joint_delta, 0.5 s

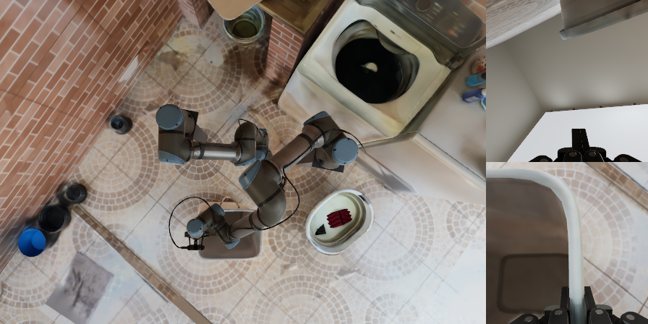R joints 49 -155 -72 -26 103 -50, -580 207 598, -39 3 -92, -17 98 11, 14. L joints -169 -218 -35 -77 -26 -4, -253 -271 256, -80 -57 20, 60 -71 38, 0. Camera -168 33 2199, 3 0 -100, 19 -98 0

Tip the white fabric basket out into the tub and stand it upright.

R461375739335537467486 L501492501507495492501
